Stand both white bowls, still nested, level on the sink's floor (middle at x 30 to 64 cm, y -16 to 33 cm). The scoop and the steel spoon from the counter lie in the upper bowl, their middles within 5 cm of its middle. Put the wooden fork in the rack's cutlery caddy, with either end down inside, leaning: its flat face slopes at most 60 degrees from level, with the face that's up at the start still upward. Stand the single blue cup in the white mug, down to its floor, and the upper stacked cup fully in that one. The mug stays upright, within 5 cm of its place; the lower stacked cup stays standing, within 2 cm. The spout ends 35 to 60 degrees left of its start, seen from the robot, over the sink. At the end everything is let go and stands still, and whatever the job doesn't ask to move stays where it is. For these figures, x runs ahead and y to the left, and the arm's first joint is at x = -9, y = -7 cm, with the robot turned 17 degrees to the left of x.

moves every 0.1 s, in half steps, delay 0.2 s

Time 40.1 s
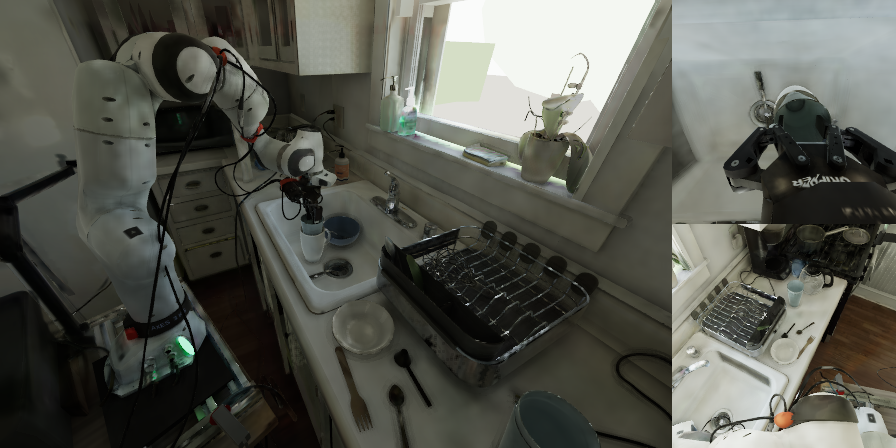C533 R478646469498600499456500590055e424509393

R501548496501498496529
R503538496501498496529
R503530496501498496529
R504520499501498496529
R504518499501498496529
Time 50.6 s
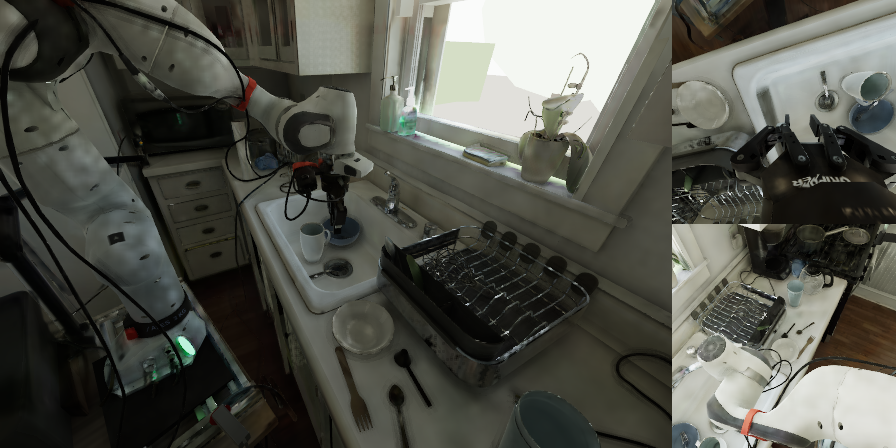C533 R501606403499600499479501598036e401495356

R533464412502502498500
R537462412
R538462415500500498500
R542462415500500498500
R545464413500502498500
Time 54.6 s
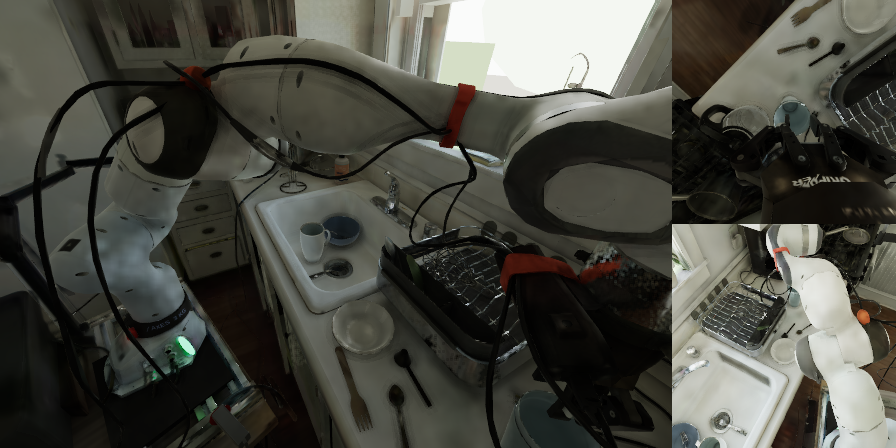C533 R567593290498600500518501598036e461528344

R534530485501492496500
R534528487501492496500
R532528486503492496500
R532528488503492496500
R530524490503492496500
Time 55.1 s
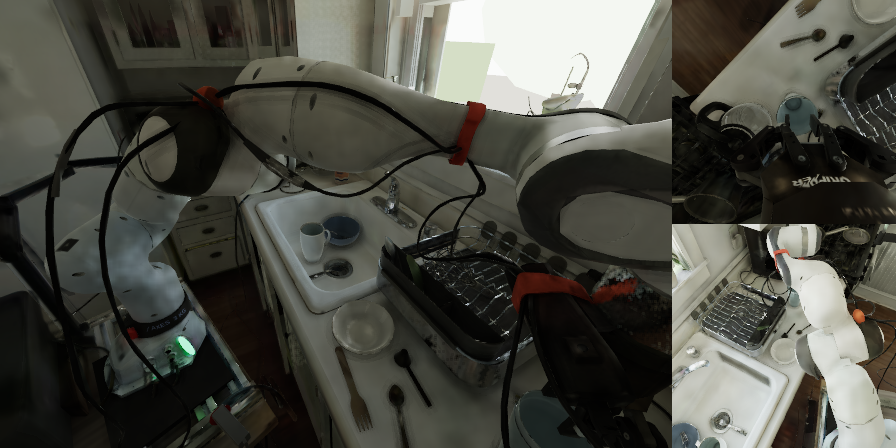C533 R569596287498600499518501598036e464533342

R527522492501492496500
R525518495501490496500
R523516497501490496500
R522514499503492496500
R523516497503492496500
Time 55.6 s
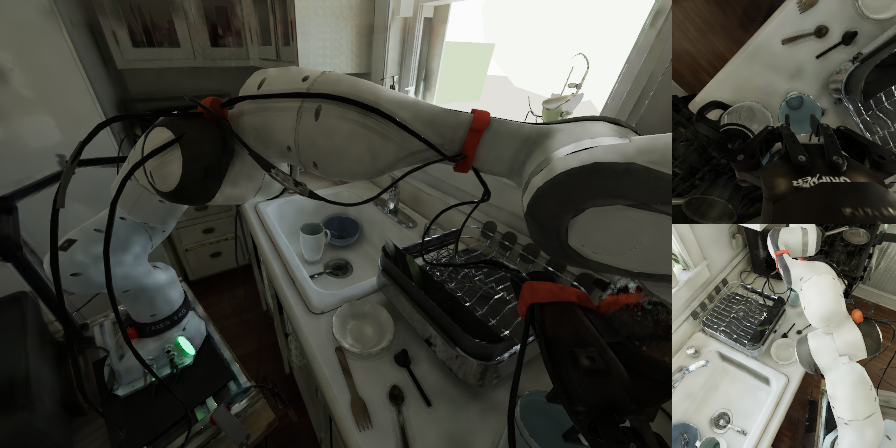C533 R570597286498600499518501598036e465535340

R519516497501492496500
R513512496
R508506497
R506498499
R504496499
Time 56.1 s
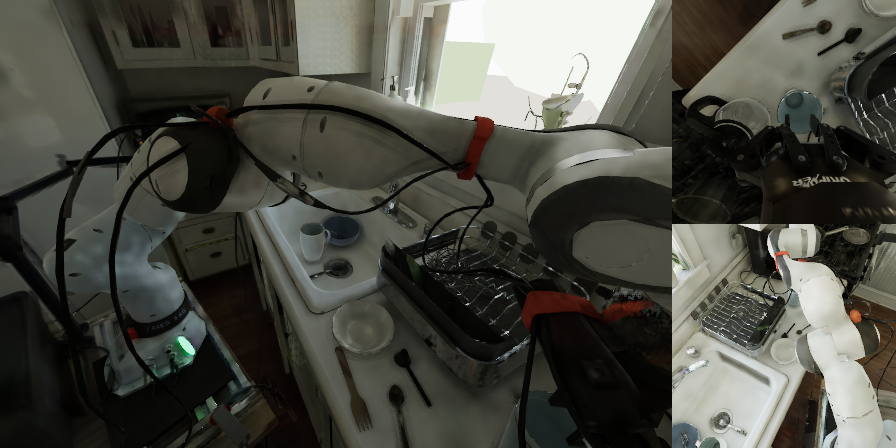C533 R572599286499600500514500599036e466537339

R502496498
hold
hold
hold
hold
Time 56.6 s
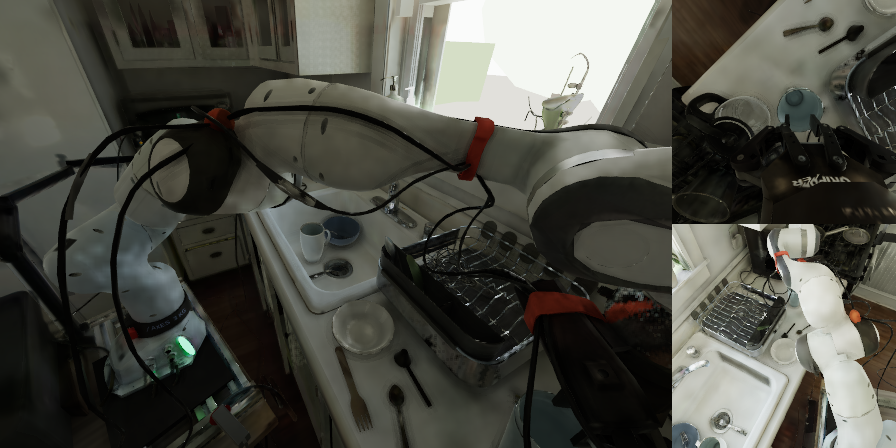C533 R573599286500600500514500599036e466538339

hold
R496500501
R496502501
R496502501
R496500501
R498500502
R497498504
R497498504
R497498504
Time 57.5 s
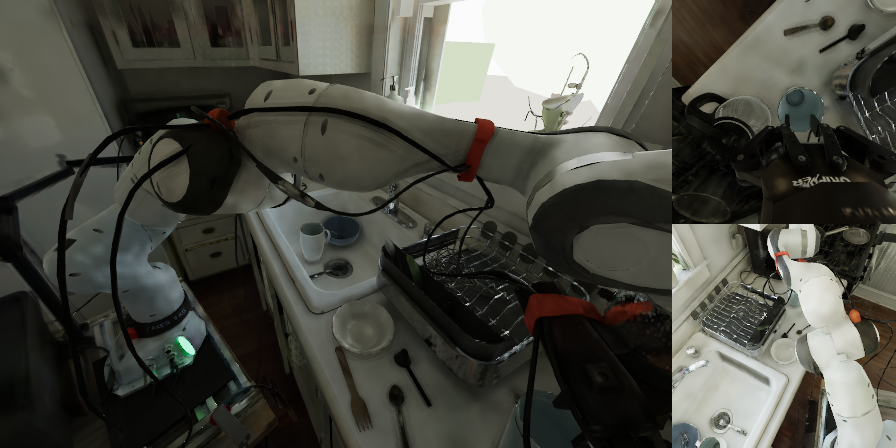C533 R573599286500600500514500599036e466537339

R499498504
R499498504
hold
hold
hold
hold
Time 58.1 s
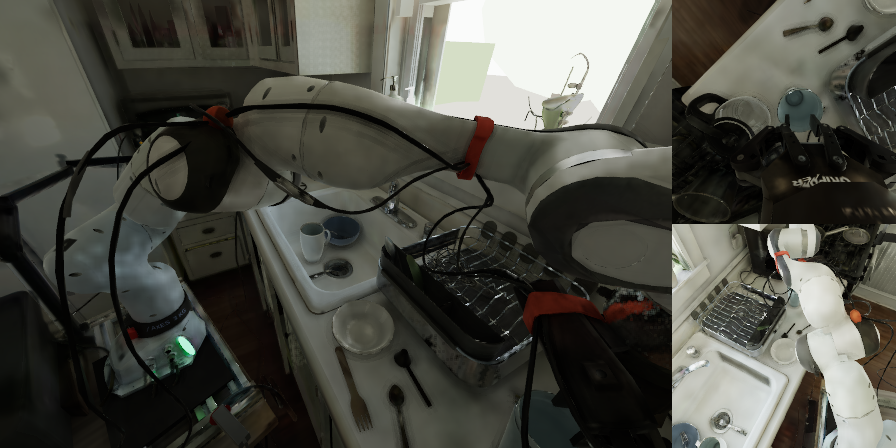C533 R573599286500600500514500599036e466537340

R497514504
R497526508
R495534509
R493528509
R493522505
R494516501
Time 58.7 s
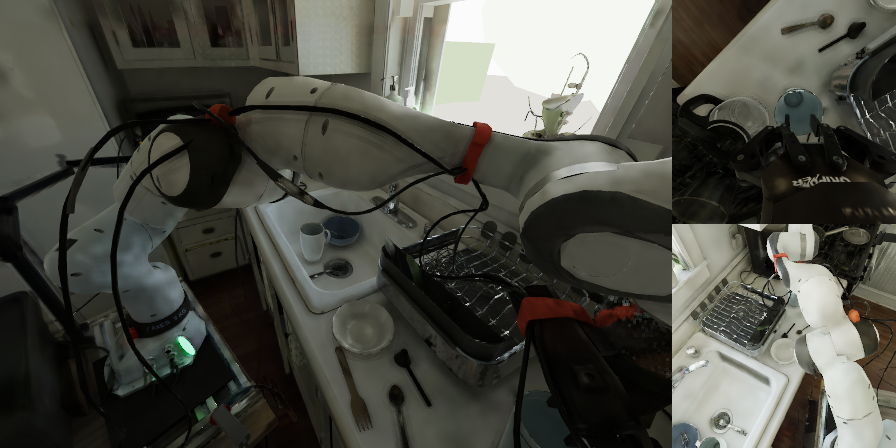C533 R573603287501600500514500599036e466536341

R494516497
R494516497
R496518497
R496518497
R498510498
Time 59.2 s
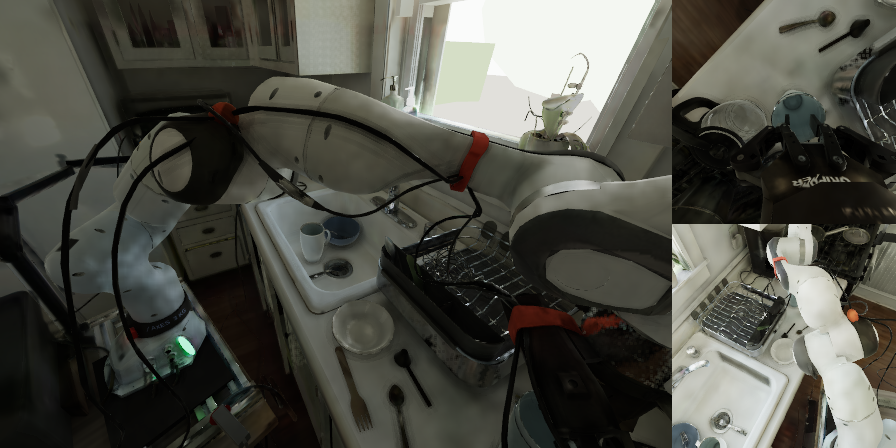C533 R572607288500600500515500599036e465535342

R498504498
hold
hold
hold
hold
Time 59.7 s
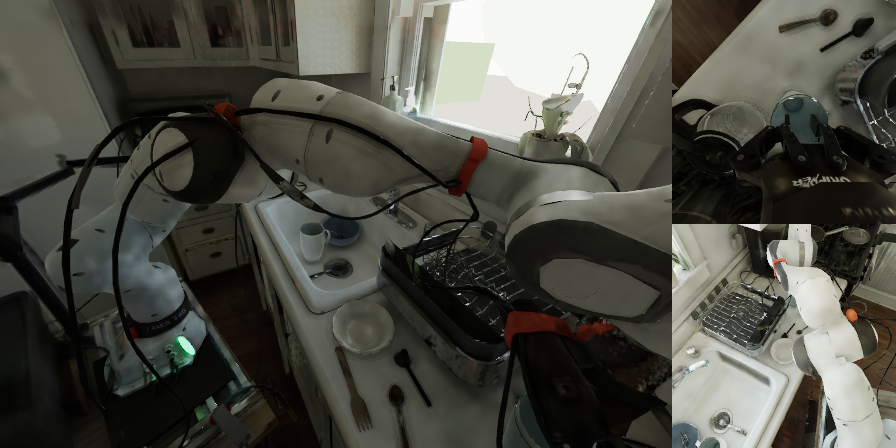C533 R572608288500600500515500599036e465535343

hold
hold
R499500496500500502540
R499500494500500502540
R499500494500500502540
R499500494500500502536
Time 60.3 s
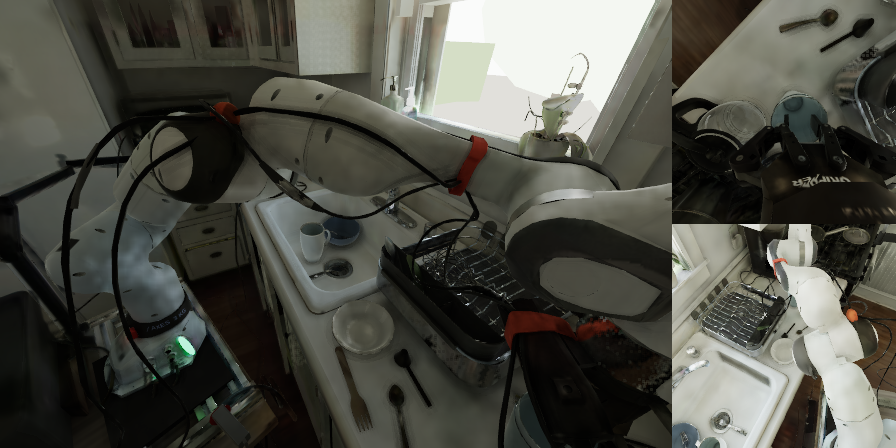C533 R572608288500600500514500599048e465535343

R499498494500500502529
R499498494500500502529
R499486494500500502529
R499476494500500502529
R501462496500500502528
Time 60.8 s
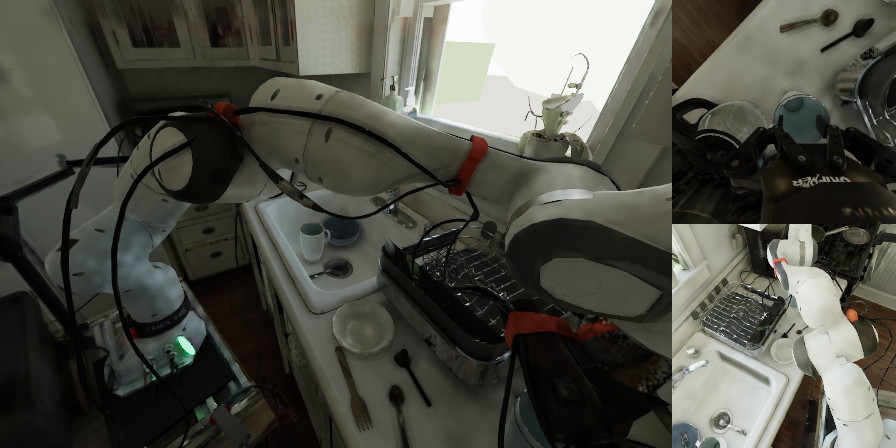C533 R572608287500600500514500599056e465535342

R500454500500500500528
R496432501499500496528
R491414505499500492528
R485400506499500490528
R479394509499500490528
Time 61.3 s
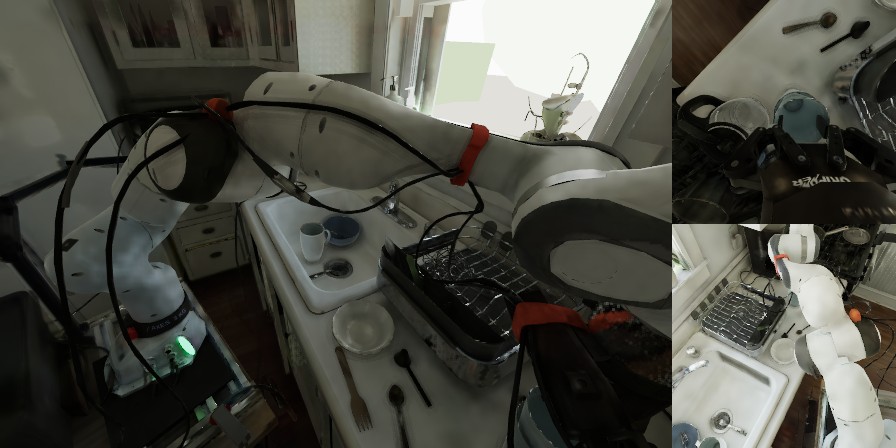C533 R573600286503600499514500599056e463533342

R472396512499500490528
R470402514499500490528
R454414522501500492528
R442424524501500494528
R449452521501500496528
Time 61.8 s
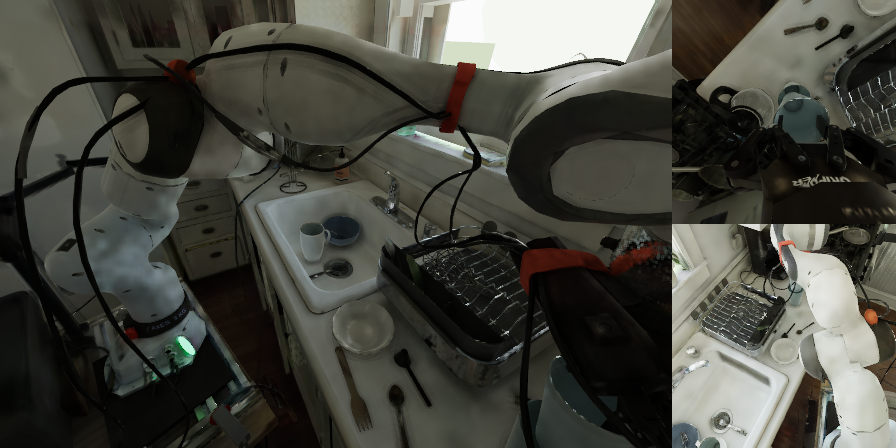C533 R571580286512599498514500599056e457524343

R463478517500500498528
R478498511500500498528
R489508505498500500528
R496510501498500500528
R498506500498502500528
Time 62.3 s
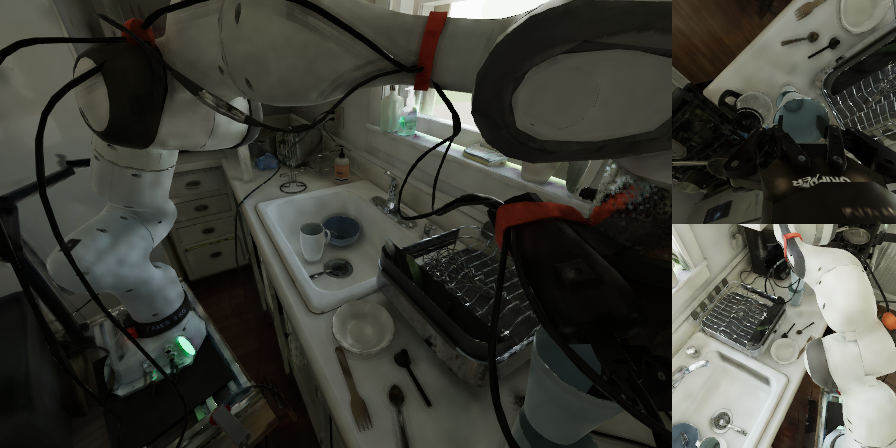C533 R565573289513599499514499599056e451517346

R498502500498502498528
R498498500498500498528
R498496502500500498528
R498496502500500500528
R500496500500500500528
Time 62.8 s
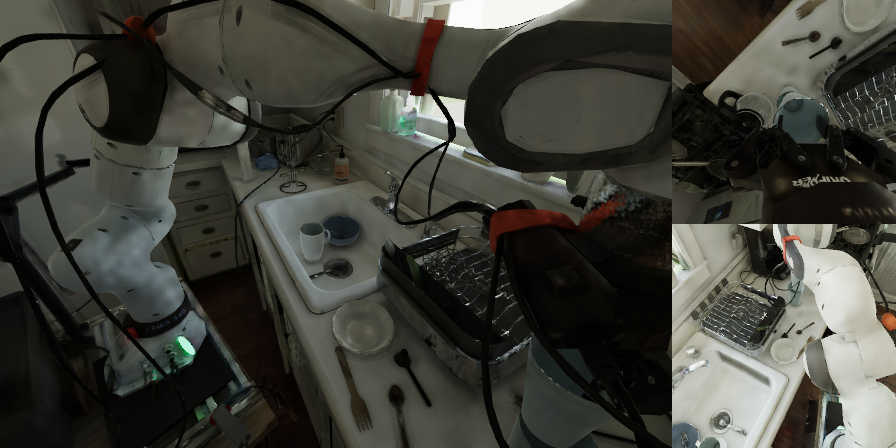C533 R564574289514599498514500599056e450516347

R500500498500500500528
R502502498500500500528
R502502498500500500528
R502500498500500500528
R474504510499498504528
R446510523501496506528
R423512533501494508528
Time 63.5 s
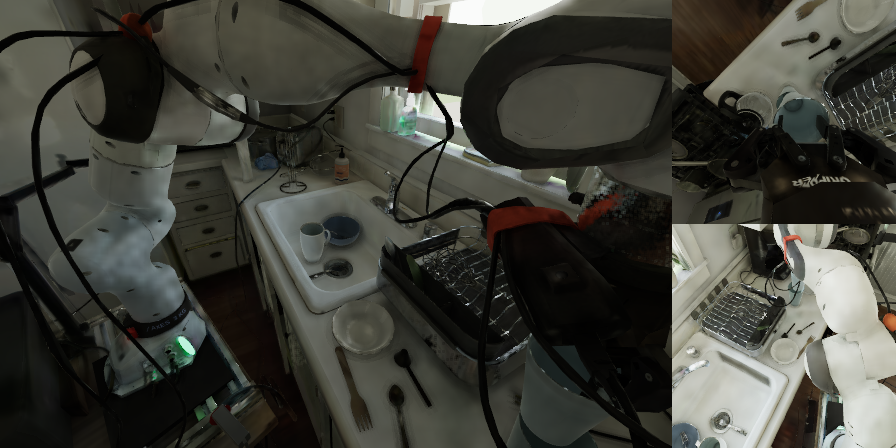C533 R564574289513599498514500599056e448514347

R412514548503492508528
R407516557503492507528
R408518564505492507528
R417524573503492505528
R426528578503492505528
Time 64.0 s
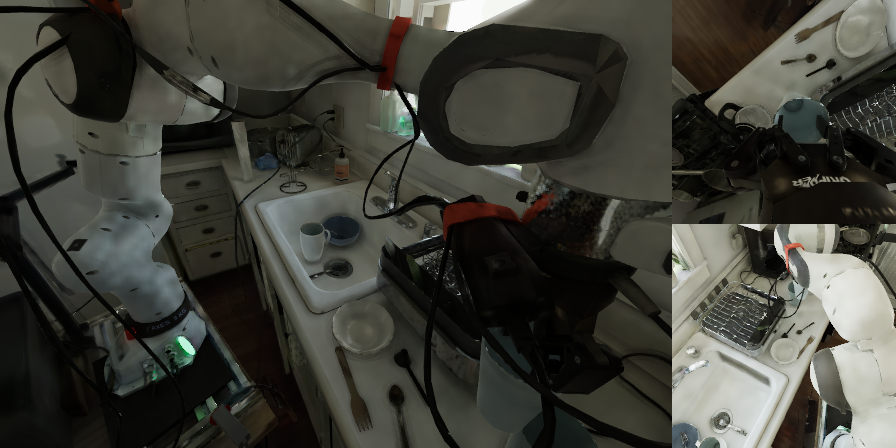C533 R551577295507600498509502600056e439508350

R436532584504494503528
R441532587502496502528
R447532587502498502528
R449530588502498502528
R451528588502498502528
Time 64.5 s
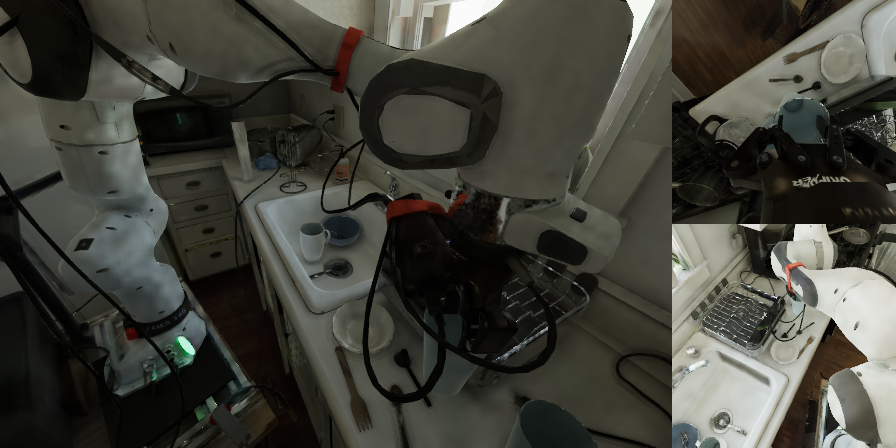C533 R539584310502600499501501600056e427501353

R451524586502498500528
R452522584500498500528
R452518584500498500528
R452514584500498498528
R454512582500500498528
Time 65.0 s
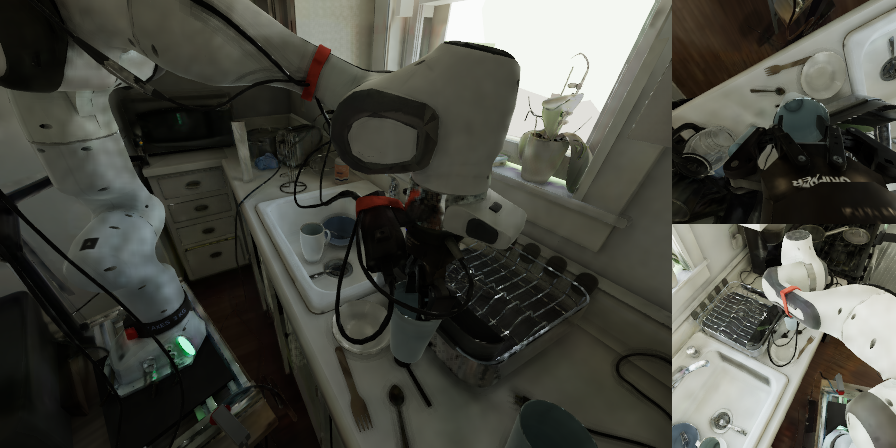C533 R531591326499600500494500600056e418498353

R452508582500500498528
R452506582501500496528
R454504582499498496528
R454504580499498496528
R454502580501498496528
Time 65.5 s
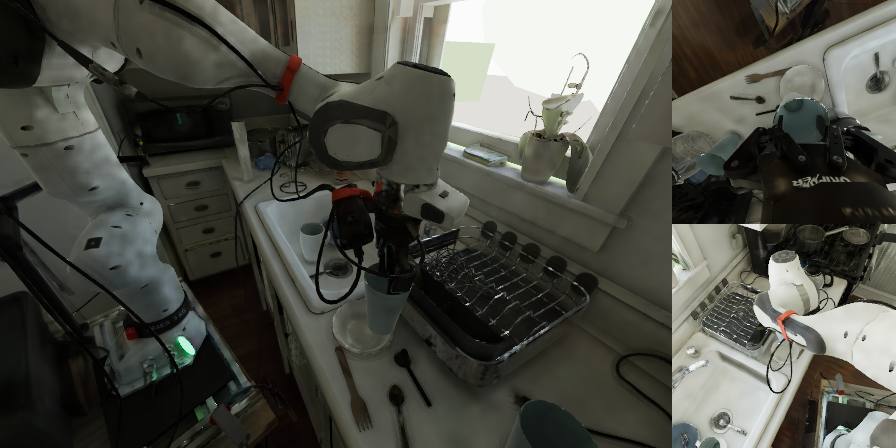C533 R523595343498600500488500599056e409496353

R454502580501500496528
R456502579501500496528
R456500579499500496528
R458500579499500496528
R460500579499500496528
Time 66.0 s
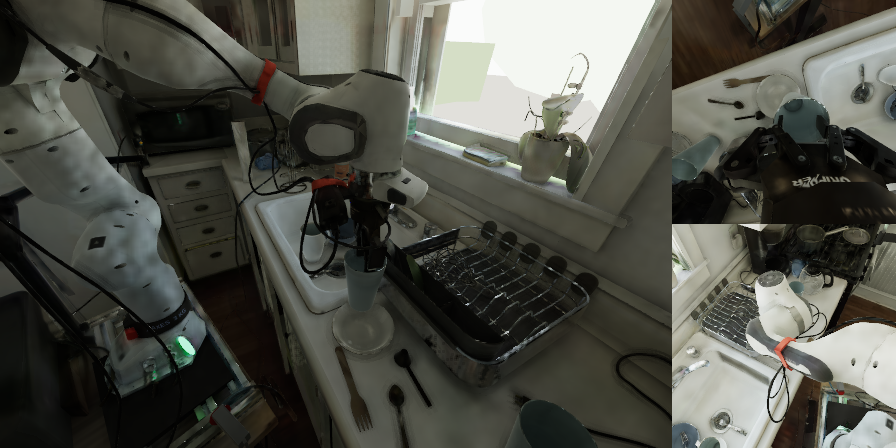C533 R514597360498600500481499598056e401496352

R462500581501500496528
R464500580500500498528
R468498582500502498528
R472496585500502498528
R473496587501504496528
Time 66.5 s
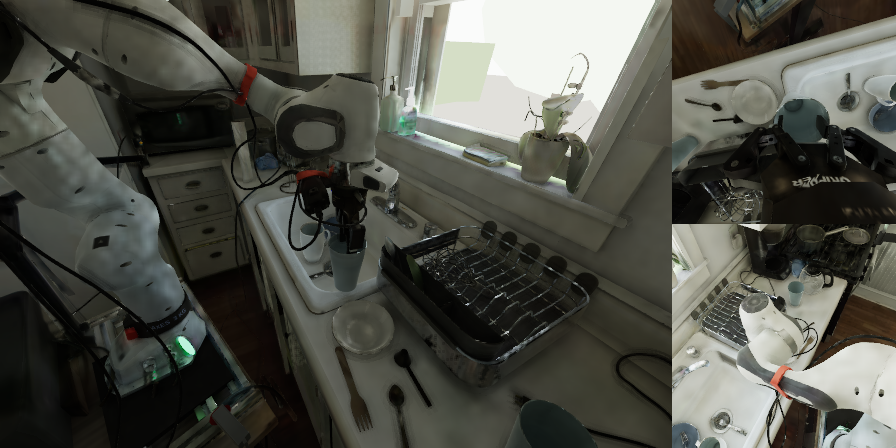C533 R506600376498600500475500597056e396495351

R475496589503504496528
R475496591502504498528
R475496593504504499528
R476496596504504499528
R478496596504504499528
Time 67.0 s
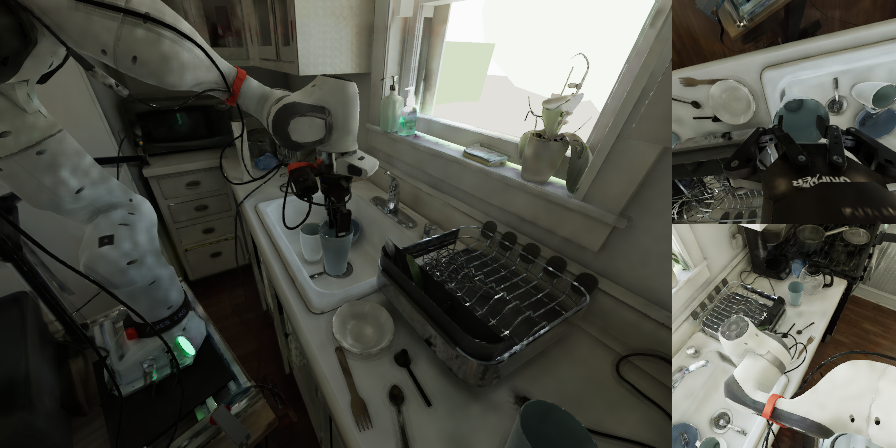C533 R499601393500600498470502595056e394495352

R478496596504504501528
R480498596504504501528
R482500598504504503528
R484502601504504503528
R487504603504504503528
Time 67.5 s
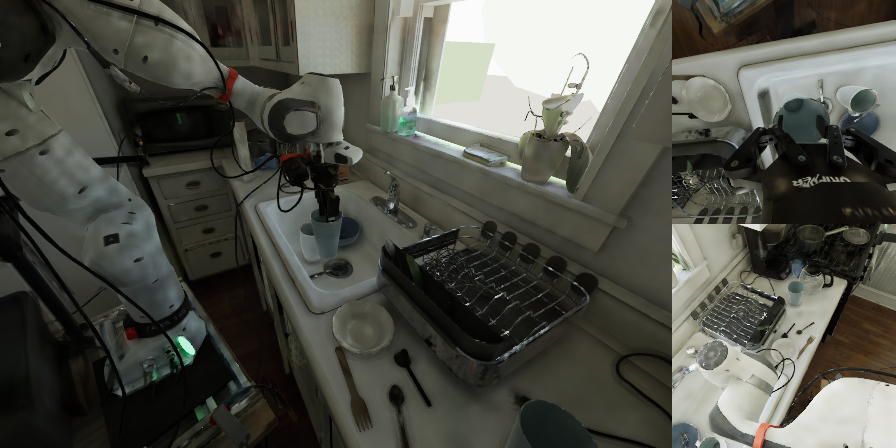C533 R493601410501600499466502594056e394495354

R491502606504504503528
R493500608502504502528
R492500610502506502528
R492500612501506504528
R492500612503504505528
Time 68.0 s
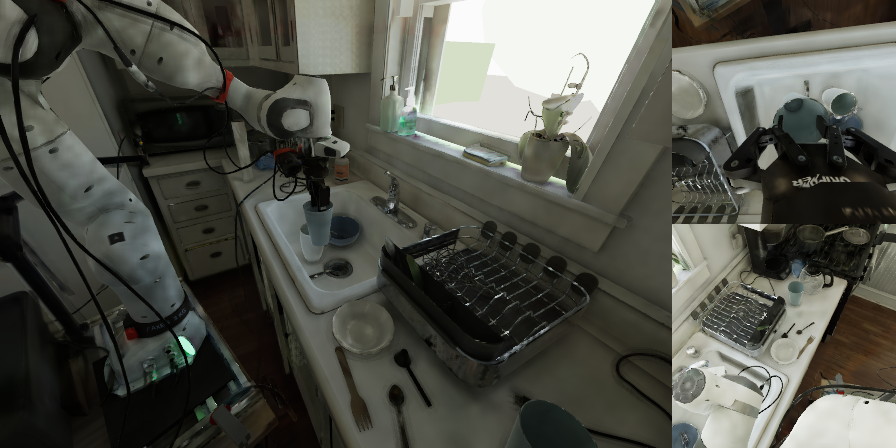C533 R486603426502600499461502592056e397495358

R492502614503504505528
R492504614503504505528
R490506614503504505528
R492516612503504507528
R492526610501504506528
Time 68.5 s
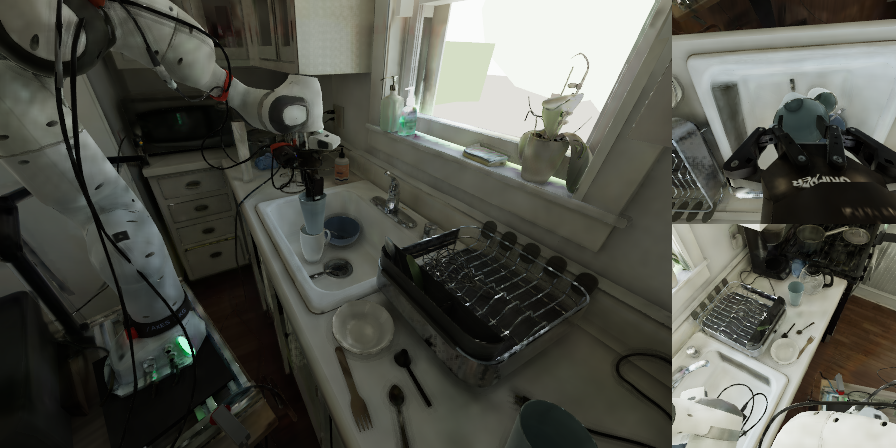C533 R481604444502600499457502590056e402496364

R495534604501504506528
R502528583501506504528
R508530570501506504528
R512526558501506504528
R512524554502506502528
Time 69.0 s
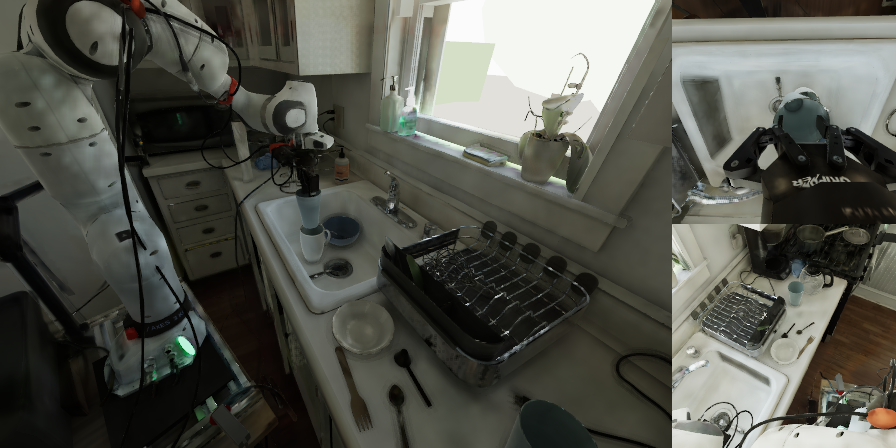C533 R477609458501600499454501589056e407497371

R511522550502508502528
R510520546502508502528
R512516540500508502528
R513512536500508502528
R515510534500508502528
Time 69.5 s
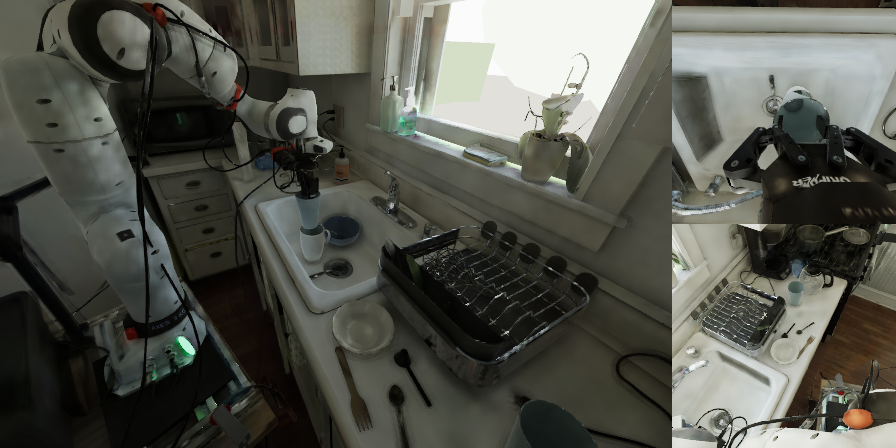C533 R476614463501600500452500588056e411498376

R515510534500508502528
R515512534500508502528
R516508531500508500528
R517504525500508500528
R515502520500508500528
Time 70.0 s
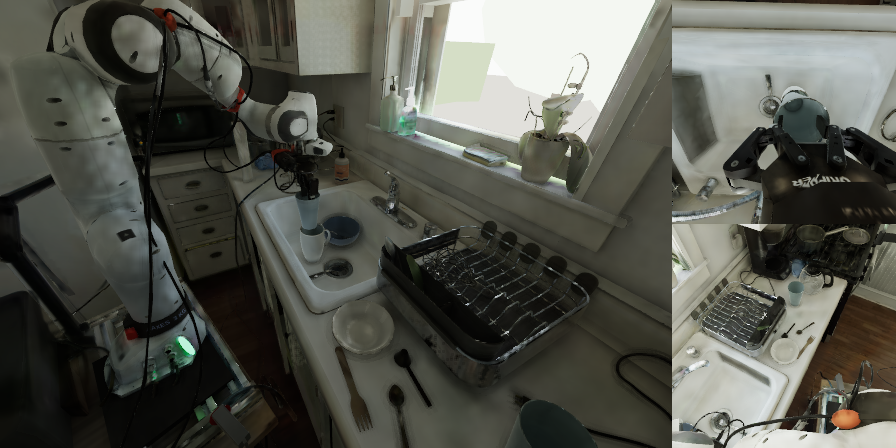C533 R475616466500600500452500588056e412499378

R516498518500510502528
R516498518500510502528
R516498518500510502528
R514500516500508502528
R511502510498504502528
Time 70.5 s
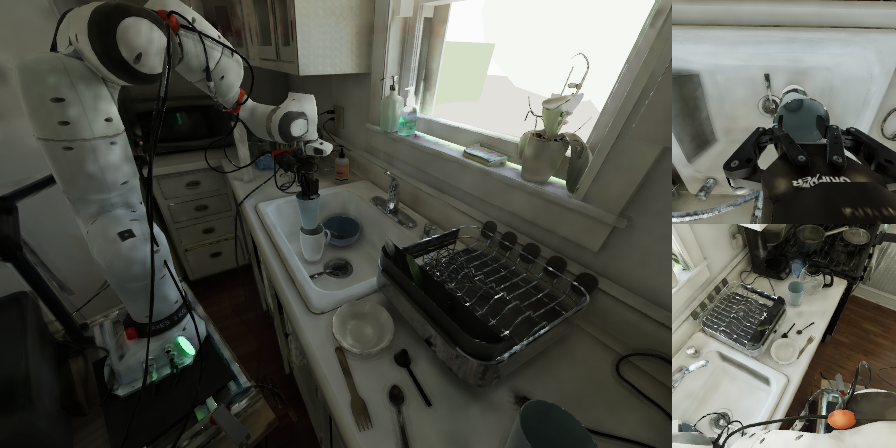C533 R476616468501600500453500588056e413500379

R506502503498502502528
R501500496498502502528
R499496494498500502528
R497496492498500500528
R497496493500500500528
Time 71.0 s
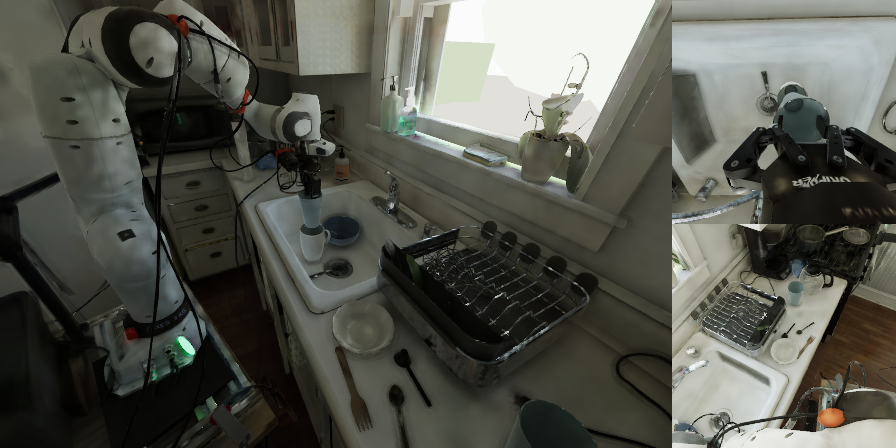C533 R478617470500600500455500589056e415501381

R497496495500500500528
R497496495500500500528
R497496495500500500528
R499496496500500500528
R499496496500500500528
R498496498500500500528
R498498498500500500528
R498498498500500500528
R498500498500500500528
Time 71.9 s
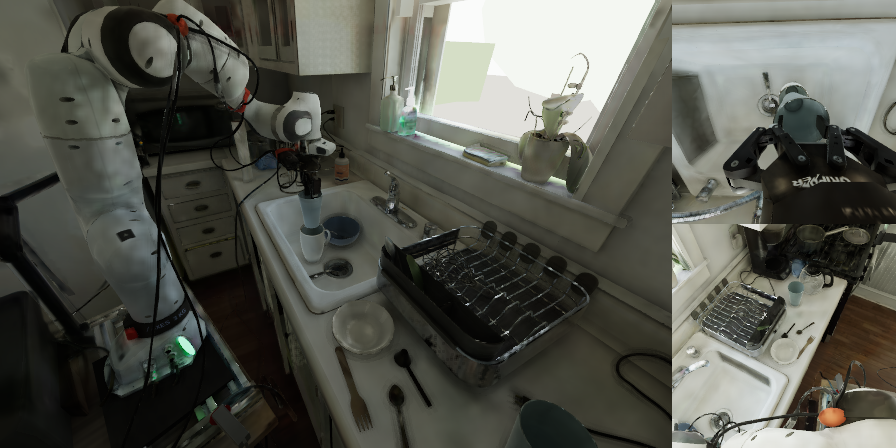C533 R478616469500600499455500589056e415501380

R498502498500500500528
R498502500500500500528
R498502498500500500528
R498502500500500500528
R498502498500500500528
R498502498500500500528
R498502500500500500528
R500532498500500500528
R500560498502500498528
R504580501502500498528
R507600505502500498528
R511608510502500498527
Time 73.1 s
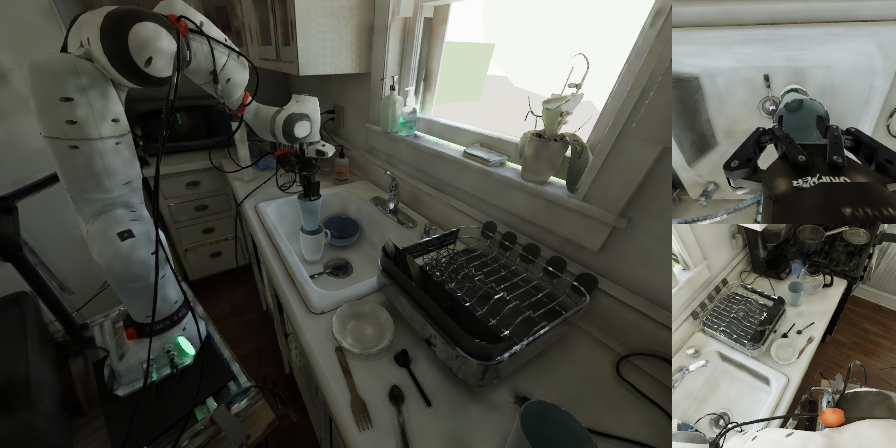C533 R476621467499600499455501589056e416501381

R514600512502500498528
R513600510502500498528
R513594510502500498528
R513586508502500498528
R513572508501500496528
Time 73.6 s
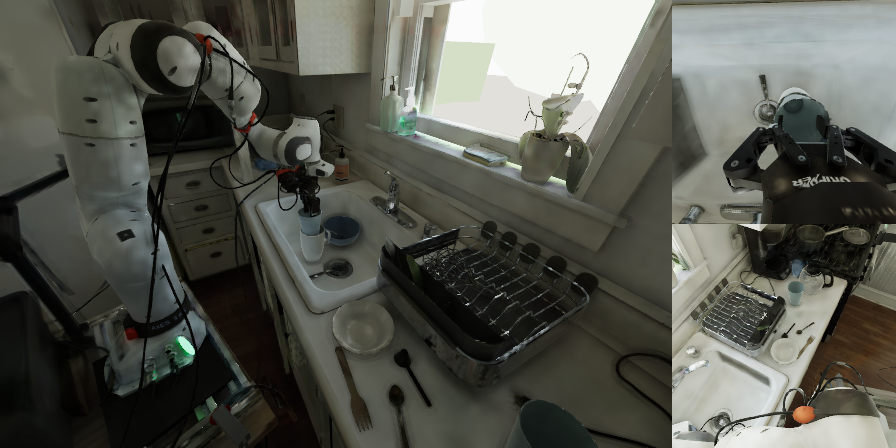C533 R476637468499600499455500589056e421505387

R513562506501500496527
R511554506501500496527
R511548506502500498527
R509540505502502498527
R509538505500500498527
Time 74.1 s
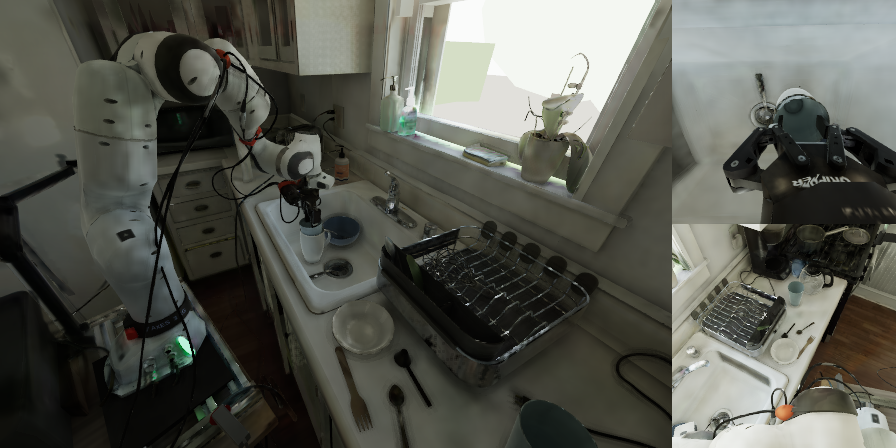C533 R476646468499600499455500589056e426508391

R509536505500500498527
R509536505501500496527
R511538508501500496527
R511536508501500496527
R511532508503500496527
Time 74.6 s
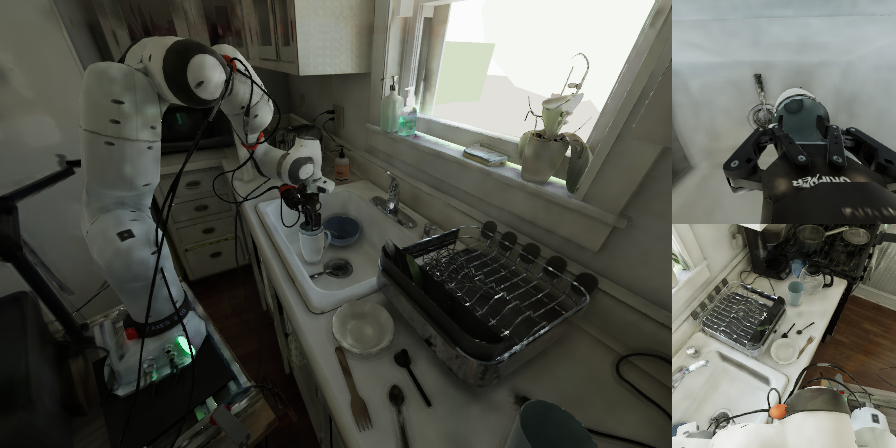C533 R476650468498600499455500589056e427509392

R511526508503500496527
R511520508503500496527
R511518508501500496527
R511516506501500496527
R509516505500500498527
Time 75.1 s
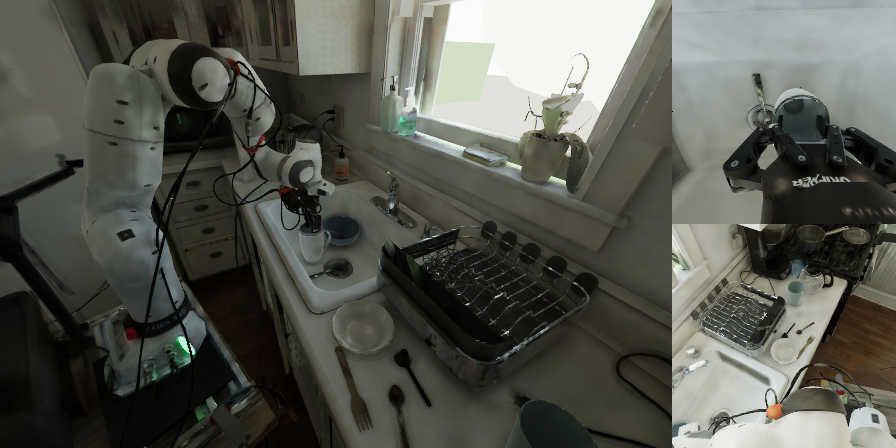C533 R476652468499600499455500589056e428510393

R507514505500500498527
R506514503500500500527
R506514503500500500527
R502508502500500500496
R500504500
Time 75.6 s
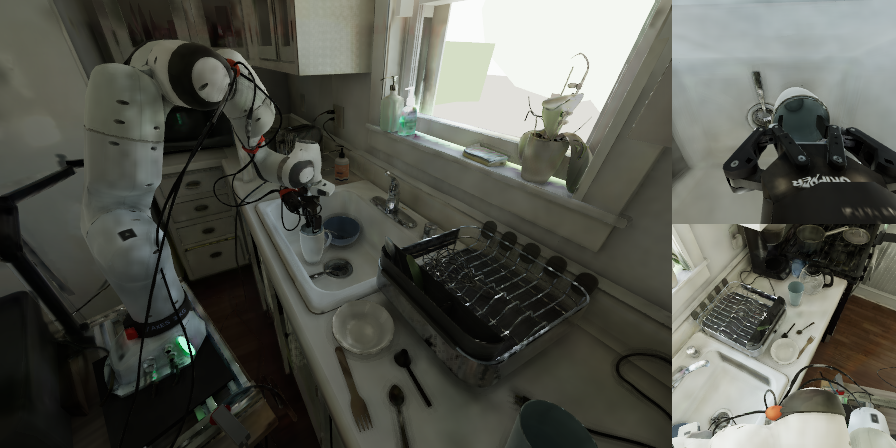C533 R477652468500600500455500589056e428510394

R500504500
R500504500
R500504500
hold
hold
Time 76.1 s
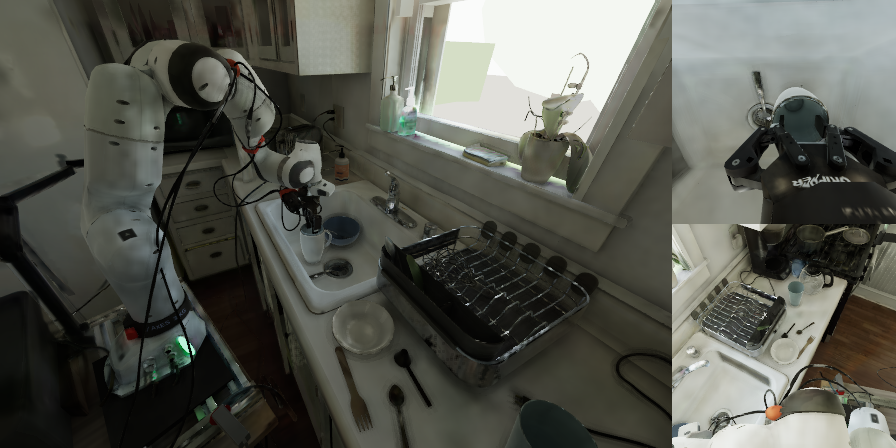C533 R477652468500600499455500589052e428511394

hold
R499496504
R500496502
hold
hold
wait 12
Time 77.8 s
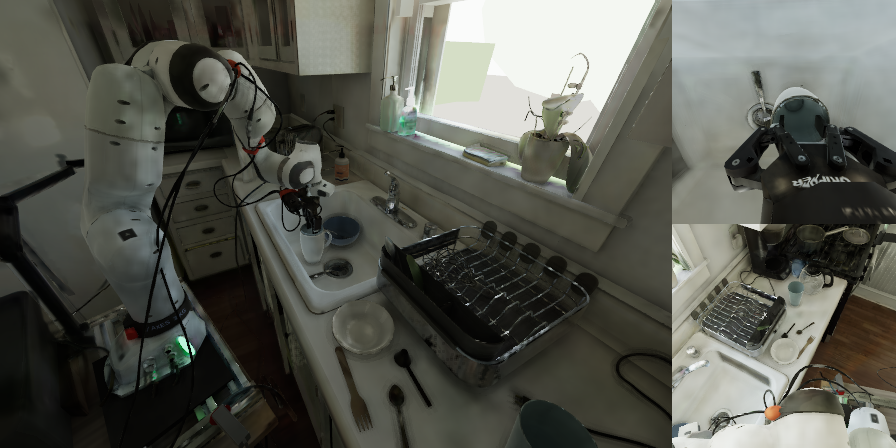C533 R477653468500600500455500589052e428511394

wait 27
R500458500500502500469
R500416500500502500469
R508380497500500500471
R517358494502498500481
R543366482502490500491
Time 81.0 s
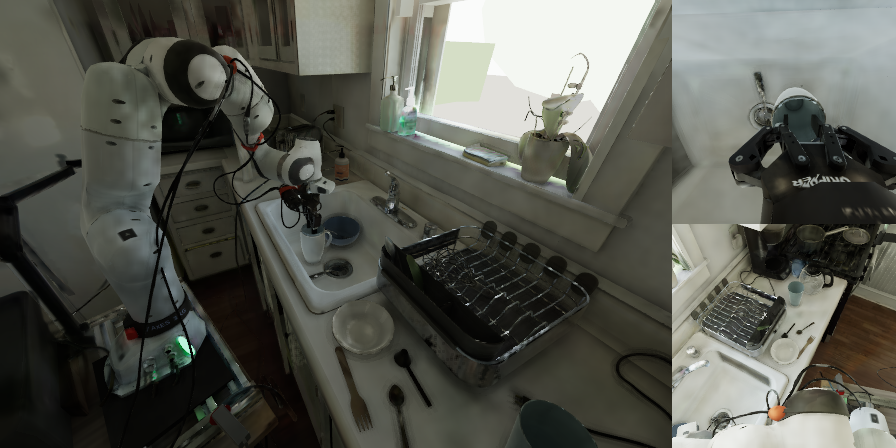C533 R477645468500600499456501590030e425508391

R565380469502480500500
R589402458502472500500
R602418454502470502500
R607428455502468502500
R609430457502468502500
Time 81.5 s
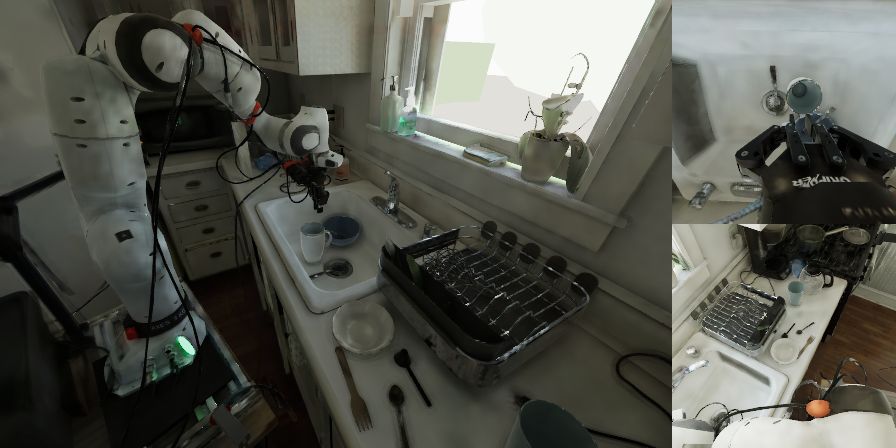C533 R488622462501600499448501586021e420502382

R611430459502468502500
R611428461502468502500
R613428461502468500500
R614428464502468500500
R616432464502466502500
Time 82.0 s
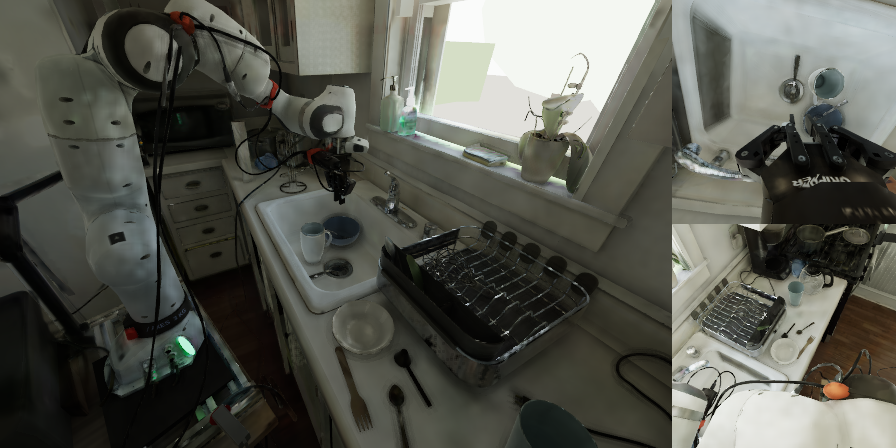C533 R507608452500600499434501576021e422502378

R618436466502466502500
R615448472502470502500
R611458475502472502500
R600470482502474502500
R602480482502476502500
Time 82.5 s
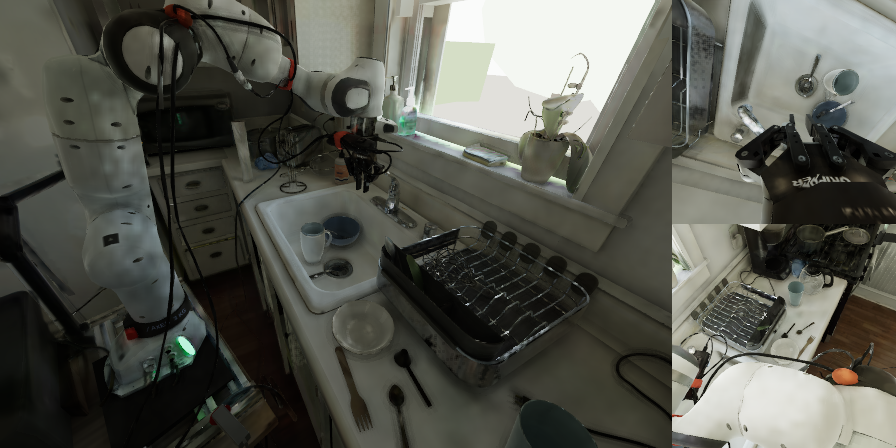C533 R525593442501600499423501564021e427503377

R604486478502476502500
R604492478500476502500
R609500475502476502500
R611508475502478500500
R606512477502478500500
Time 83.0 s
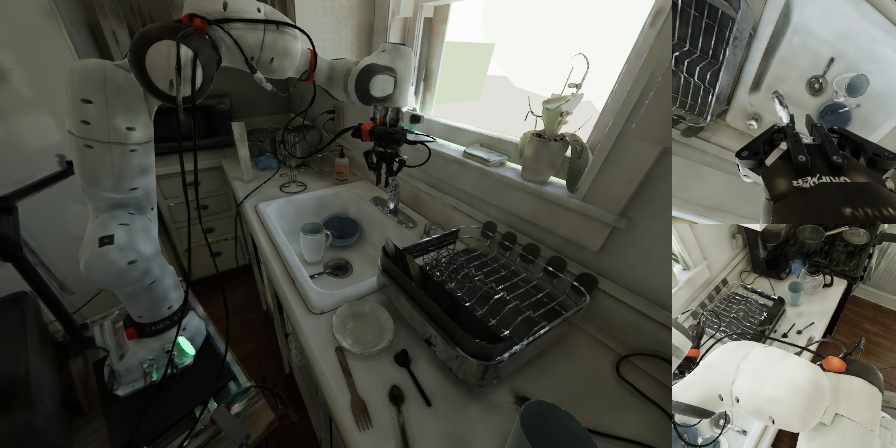C533 R539588436500600499416500554021e435508378

R585514486502484500500
R576514491502484500500
R568514493502486500500
R564512493502486500500
R560514492502488500500
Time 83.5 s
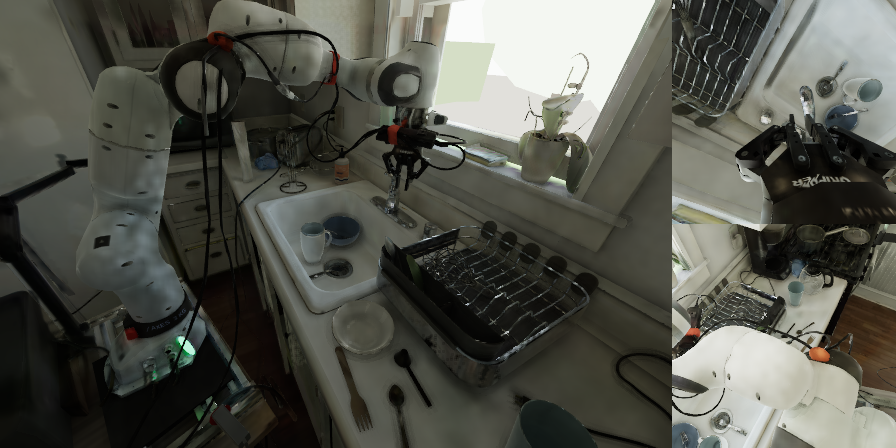C533 R551588431500600499412500547021e443513379

R555514494502490500500
R549514495500490500500
R547514497500490498500
R545514498502490498500
R543514496502492498500
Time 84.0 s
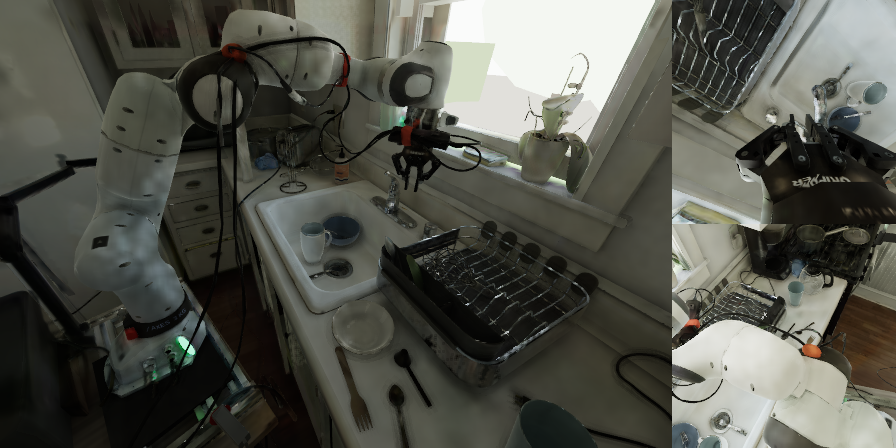C533 R556588429499600499410500543021e447517380

R541514494500492500500
R535514497500492500500
R530514500500494498500
R528516502502494498500
R524514501
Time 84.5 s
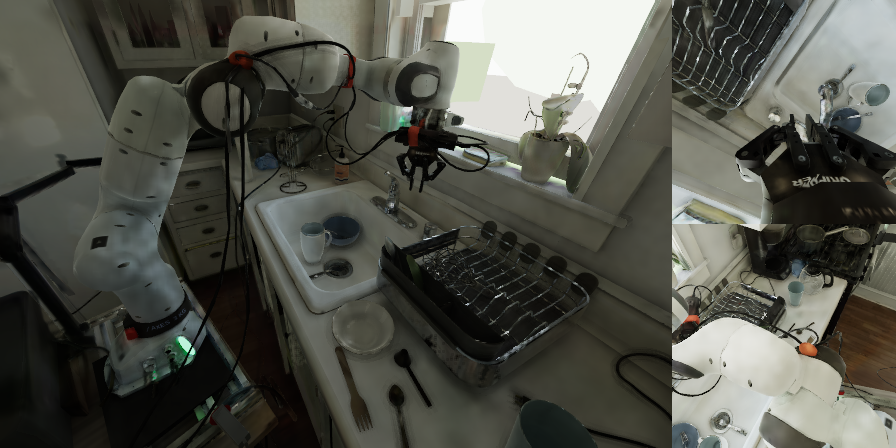C533 R559588428499600499409500542021e450519381

R524514501
R524514501
R522514501
R518510503
R512506502
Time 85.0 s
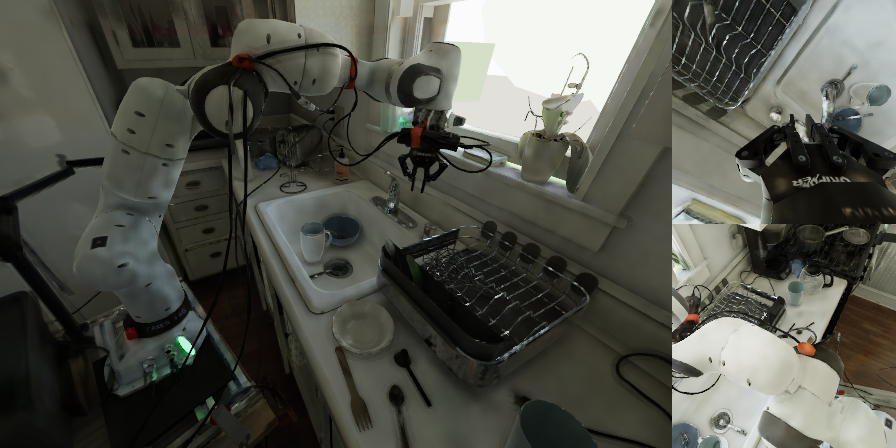C533 R561589428499600500408499540021e451520381

R506500503
R502498502
R500496502
hold
hold
